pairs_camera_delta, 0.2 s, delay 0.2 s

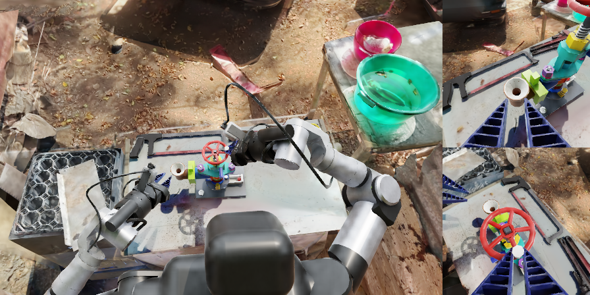R 21 7 960, -62 3 78, 45 -80 39, 14. L -194 101 1022, 39 -48 79, 90 39 -21, 25. Camera 1204, -2 -44 -90

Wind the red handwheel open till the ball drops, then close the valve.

R: position x=-28 y=+36 z=-14 rotation rx=+0.1 ry=-0.1 rz=-0.2 grip=-7 | L: position x=+0 y=+0 z=+0
